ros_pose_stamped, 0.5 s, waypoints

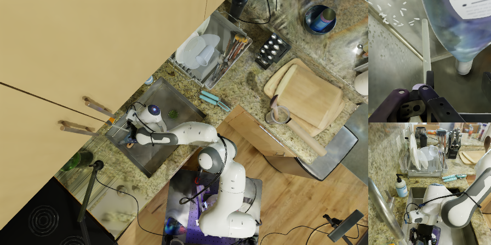R 376 600 118, -35 54 -77, -88 -47 7, 57. Camera 299 228 1504, 13 2 -99, 12 -99 -1
pose: {position: {x: 0.3763, y: 0.6003, z: 0.1184}, orientation: {x: -0.799, y: 0.496, z: 0.307, w: 0.145}}
gripper: {position: 0.0570}

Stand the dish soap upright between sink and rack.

pose: {position: {x: 0.3422, y: 0.6176, z: 0.1024}, orientation: {x: -0.827, y: 0.467, z: 0.297, w: 0.100}}
gripper: {position: 0.0579}
